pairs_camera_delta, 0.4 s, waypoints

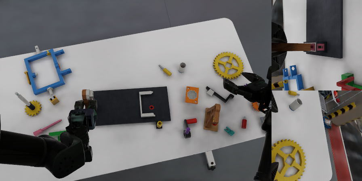R 381 -66 1124, -46 -49 74, 89 -23 39, 96. L -181 38 1035, -5 -41 91, -100 6 -3, 16. Camera 1099, 0 -37 -93

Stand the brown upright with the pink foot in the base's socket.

L: position x=+0 y=+4 z=+11 rotation rx=-0.5 ry=+0.0 rz=-0.1 grip=-15
